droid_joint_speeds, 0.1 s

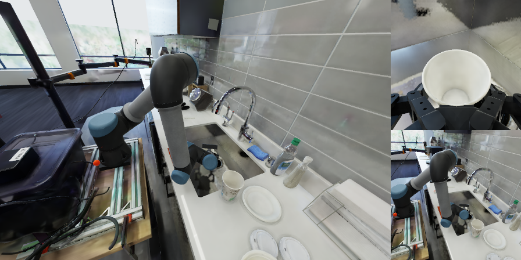R joints -219 -41 121 -152 -37 -113, 545 -17 -89, 35 74 -58, 90 -43 0, 77. Camera 201 -607 565, 31 77 -56, 94 -34 5

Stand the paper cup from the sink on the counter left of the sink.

[0.07, -0.40, 0.17, 0.19, 0.01, 0.05, 0.10]
